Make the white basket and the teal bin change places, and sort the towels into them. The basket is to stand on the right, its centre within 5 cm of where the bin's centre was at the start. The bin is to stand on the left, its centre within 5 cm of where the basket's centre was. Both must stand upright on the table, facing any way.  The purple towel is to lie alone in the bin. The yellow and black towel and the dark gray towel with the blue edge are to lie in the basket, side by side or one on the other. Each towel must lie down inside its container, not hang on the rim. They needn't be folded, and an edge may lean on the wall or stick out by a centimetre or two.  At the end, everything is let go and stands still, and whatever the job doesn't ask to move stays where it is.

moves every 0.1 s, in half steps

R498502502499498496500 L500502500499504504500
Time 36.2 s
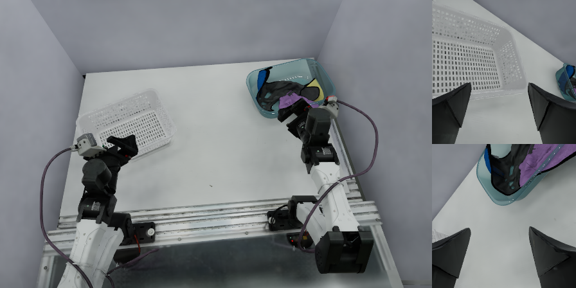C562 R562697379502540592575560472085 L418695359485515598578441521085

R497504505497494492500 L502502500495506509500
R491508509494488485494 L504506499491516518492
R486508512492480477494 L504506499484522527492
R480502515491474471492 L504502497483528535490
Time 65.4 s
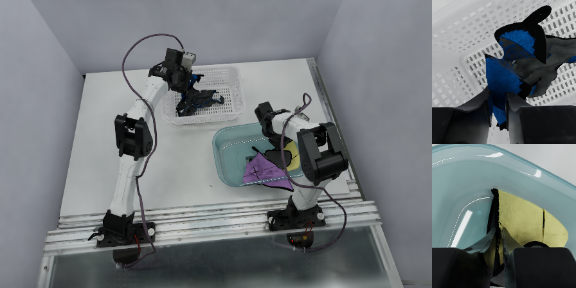C562 R565741372557577527557486419009 L465730437519578560595499470016

R459414511530488513492 L490526500492502501490
R460404516532486513492 L491512495494502501490
R461406512530482511492 L494500499
R465410510528482508492 L496498501
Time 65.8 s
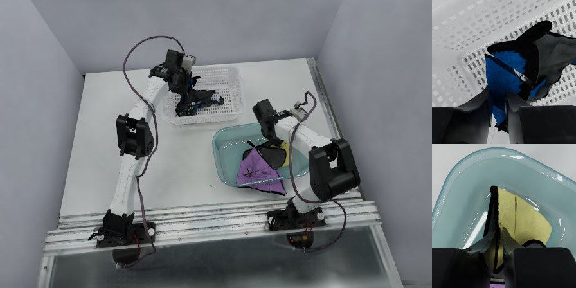C562 R559729374550575543563502422009 L464733437518580558595499470016

R465404512526478508492 L496498501498502500540
R464400514525476506492 L496502499498502500540
R466400516525476506492 L494502499498502500540
R462392516523472504492 L493496491498502500509
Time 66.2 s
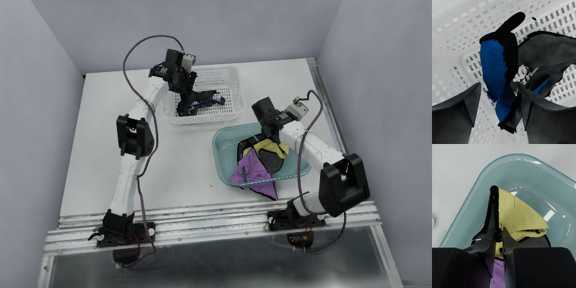C562 R554718375542571556570514430009 L464732437518579558595500470057

R462388514519470503492 L492488487498502500505
R458384515516468501492 L493480481
R451370512514462502492 L490442465
R447358508512456500492 L486402452506502497500
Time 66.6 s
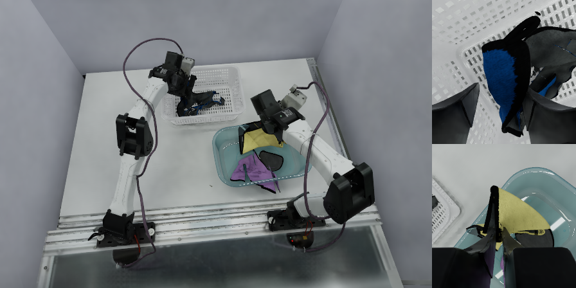C562 R548703379533566567579520442009 L462735434517582554596500470060

R449352508510450496492 L485356446511500494500
R453352508507446491492 L484326450519500493500
R470398501502458489492 L491354471519500493500
R472410500500456486492 L489374469515498494500
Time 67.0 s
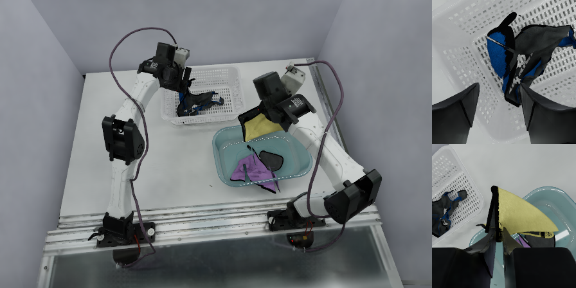C562 R542683382520561577589522459009 L460715429519578560596500471060

R468416503495452481492 L488394463511496494500
R467412507495452483492 L488412461505496495500
R469408507500456486492 L488408465507496495500
R481444497498468490492 L492422473509496494500
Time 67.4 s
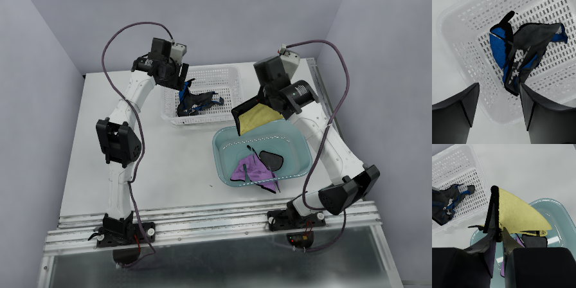C562 R538671384511560579596515476008 L459707425519577561596500471060

R491470491499478492492 L493438483509496494500
R493486491497486494492 L496448488507496495500
R493486493500490498492 L496458488507496495500
R493484495502492500492 L496462490505496495500
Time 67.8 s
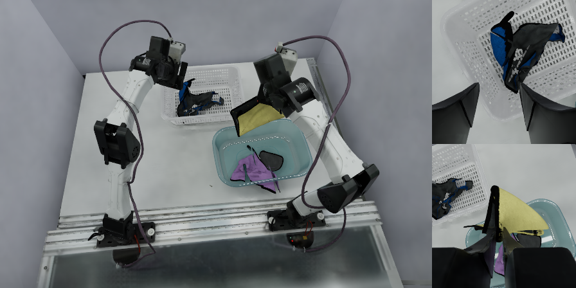C562 R539671383510562578597510480008 L459705424519577561596500471060

R491480497505492503492 L499460492507496495500
R491478497505492503492 L499462492508498497500
R494480499505494503492 L499470494506498497500
R496484499505498503492 L500486498
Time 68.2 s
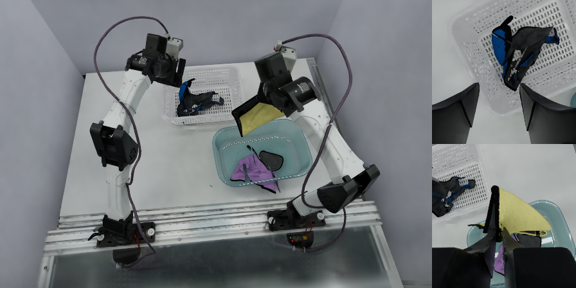C562 R538670383507562578598511483009 L458699423520574565596499472060

R498492498 L500506502
R500496498 L501516504
R502496498 L501516504
R504496499 L501516504
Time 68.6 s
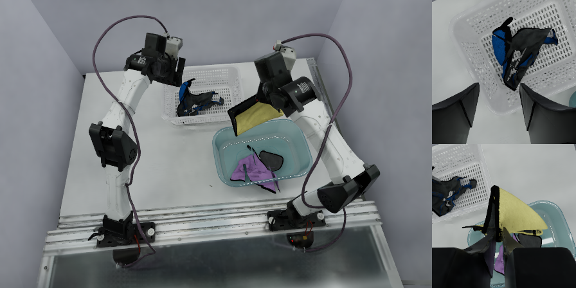C562 R537669383506561579598511484009 L458698423520573565596499472060

R502496500 L503516504
L501516504
L501514504
L503516504
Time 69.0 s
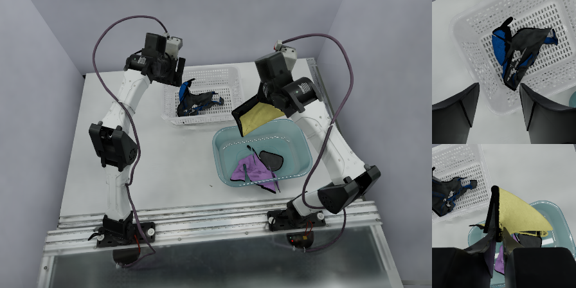C562 R537669383506561579598511484009 L458698423520573565596499472060

L501514504
L500514502
L500510502
L500504502
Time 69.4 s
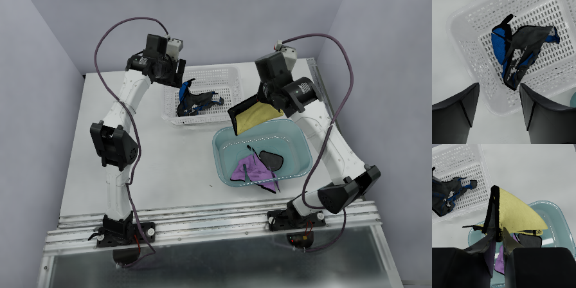C562 R537669383506561579598512484009 L458700423519575564596499472060

L501496504
L500496502
L500494502
R492500513502494500492 L501494496
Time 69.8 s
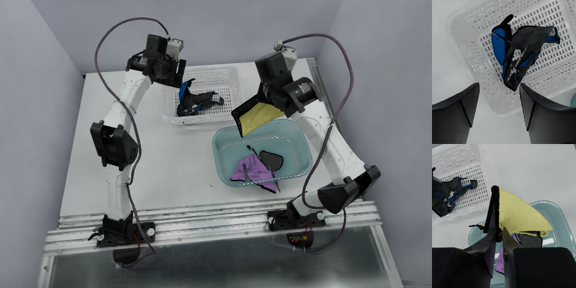C562 R537669383506561579598512483009 L459700423519575564596499472060

R484498525504490497492 L500494490502498498500
R463496548506478497492 L500496478499494496500
R448498567507468495492 L501484465501490494500
R443500572507466495492 L503462465505490493500
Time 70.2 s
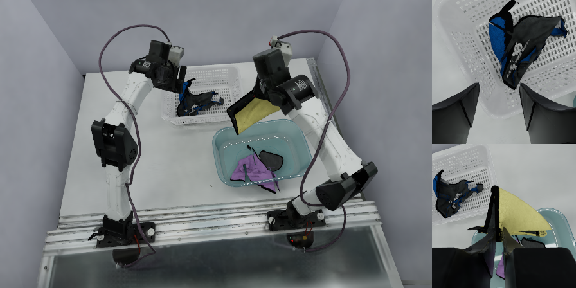C562 R533668388500558581599512491009 L458708420517579559597498475060

R437502577509462493492 L505440465513488490500
R436496581511460494492 L505430467515488490500
R436488583513460494492 L506442463513488490500
R433488588514458496492 L510450460511488490500
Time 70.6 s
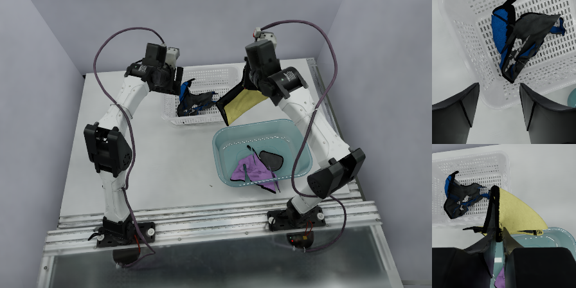C562 R524668398489555583599510507009 L456705416516577561598495481060

R433490588513456494492 L513458457509488491500
R434492583513456494492 L513460457507490491500
R434492583513456494492 L514458459509488491500
R432494584513456494492 L512456460509488491500
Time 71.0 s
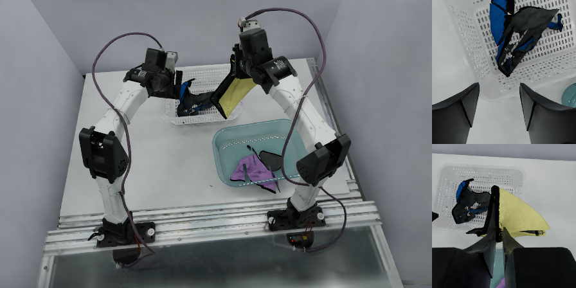C562 R515667410476552582597507524009 L456705411514578562599492486060

R434492581515456494492 L512458458509488491500
R434496581515454494492 L512458458509488491500
R434502579513454494492 L511460456509488491500
R439502575513456494492 L510462458507488491500
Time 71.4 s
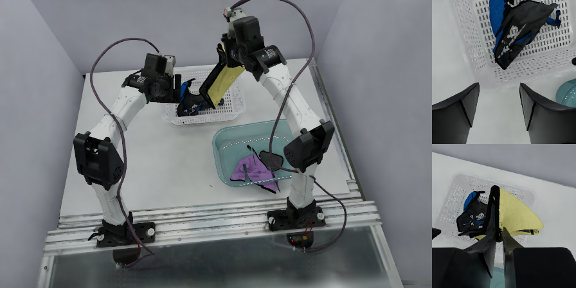C562 R506665422462547580591503541009 L457705406513577562599490492060

R442526566509452493492 L509464456506488489500
R446552555502448489492 L509466452506486489500
R460556539498456490492 L510468458507488491500
R467576523494458489492 L510466460507488491500
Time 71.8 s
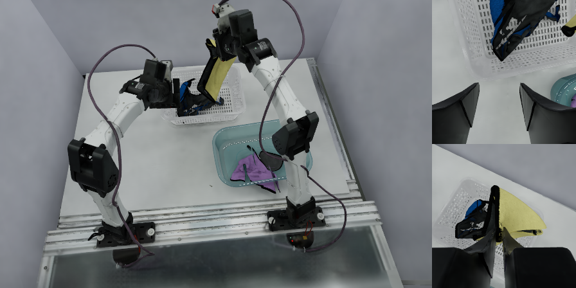C562 R498669431450545574582500557009 L457704400512577562599486498060

R475590508490458487492 L510466464509488491500
R476594504490456487492 L508472460507488493500
R475610510490456487492 L507472456505488493500
R474628512486456488492 L507470456507488491500
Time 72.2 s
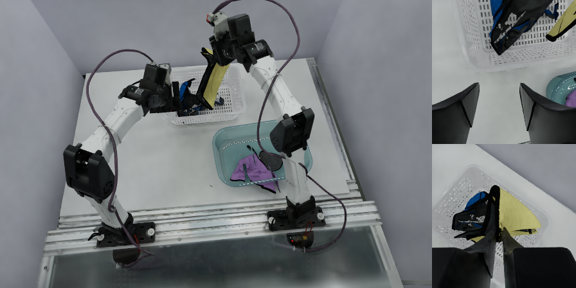C562 R495679431441551563572498569009 L457704395510577563599484504060

R473628510486456488492 L506470459507488491500
R467620509488458490492 L505474455505488491500
R463610508491462491492 L505472455505486491500
R466584503493468493492 L505476457505488493500
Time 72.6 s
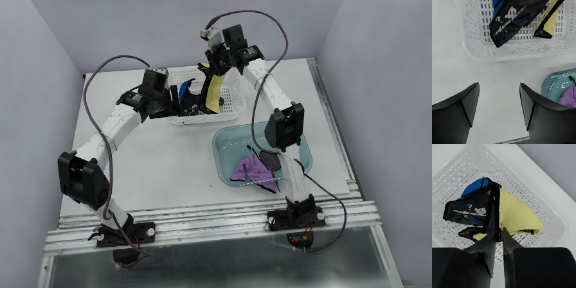C562 R491697434436558551562499579009 L457703390509577563598481509060

R462576504495472495492 L505478453505486493500
R453576499495474495492 L504478451505486491500
R453568495495476497492 L504480459503488493500
R444580491495478497492 L503478457503486491500
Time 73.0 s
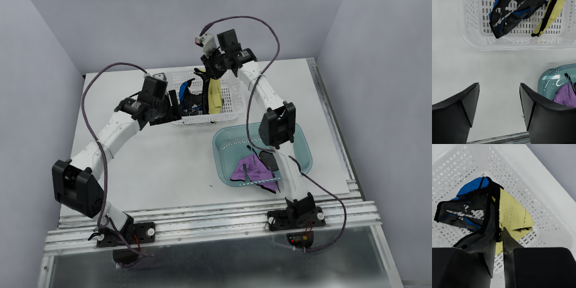C562 R487705436435560546556497583009 L458702385508576564596477515060

R440588489495478497492 L501482455503486491500
R448574494498482498492 L501488453501488494500
R445586501500482498492 L500486449501486494500
R444590503502484500492 L500484447501484494500
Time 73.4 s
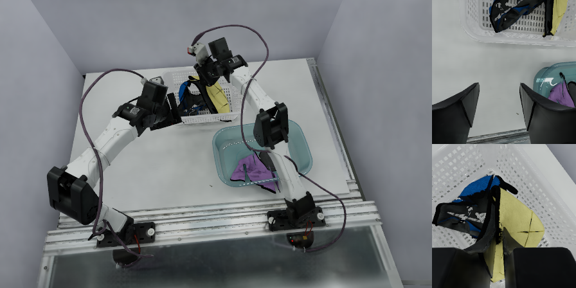C562 R480715435434562542552498585009 L458702380507576565594474520060

R454566505504486501492 L498488452499488496500
R460554506504486501492 L499492445499486496500
R468550505504488501492 L501494441497484494500
R479544505502490500492 L515506427497482494500
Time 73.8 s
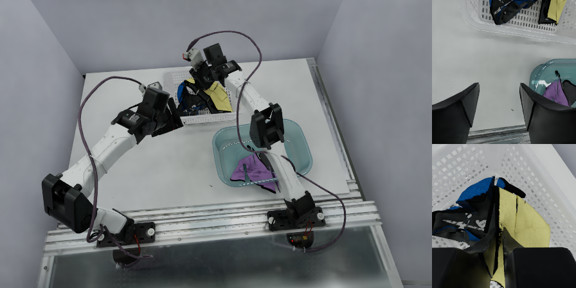C562 R475721436432561541550496587009 L460701374506576565592471526060

R484536501500490500492 L528508421497482492500
R488528498500490500532 L540514419497480494500
R487524496500492500532 L544518420497478494500
R489520496500492500527 L527514439497478496500
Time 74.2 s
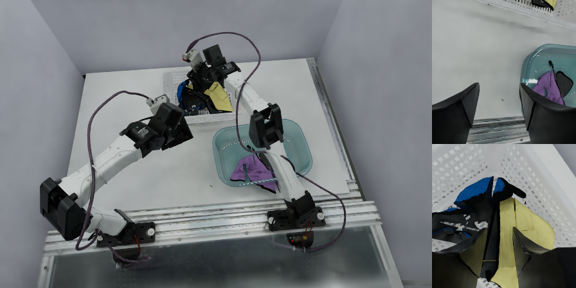C562 R475722436432561541549496587038 L469704363507576564590467530060

R497510492501488496500 L525516439497478496500
R504502487503486491500 L525514439497476496500
R508498487503488491500 L520512446498480498500
R523476476506484487500 L523518442498482498500
